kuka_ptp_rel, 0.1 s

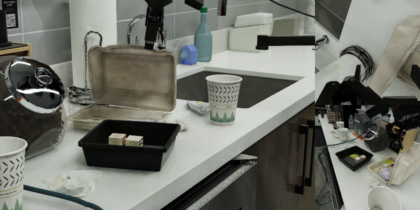R joints -15 40 -47 -85 35 146 -79, 664 499 209, 49 23 -84, -85 -9 -52, 78. Camera -592 232 366, 95 19 -25, 19 -98 0

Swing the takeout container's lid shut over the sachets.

PTP_REL {A1 -0.78, A2 0.15, A3 0.64, A4 0.62, A5 0.72, A6 -0.41, A7 0.70}
GRIP(78.2)
